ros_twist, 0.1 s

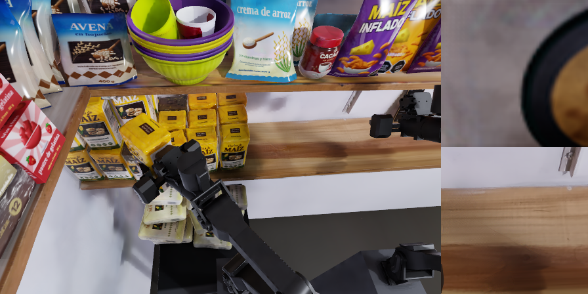R 352 -223 288, 78 2 -63, 1 -100 -1, 86. L 252 449 297, 70 70 -15, 71 -71 0, 70. Camera -115 294 794, 62 -3 -79, -5 -100 0

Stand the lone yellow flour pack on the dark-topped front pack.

right_twist: {linear: {x: 0.000, y: 0.000, z: 0.000}, angular: {x: 0.00, y: 0.00, z: 0.00}}
right_gripper: {position: 0.086}
left_twist: {linear: {x: -0.051, y: 0.090, z: 0.001}, angular: {x: -0.05, y: 0.03, z: 0.26}}
left_gripper: {position: 0.030}
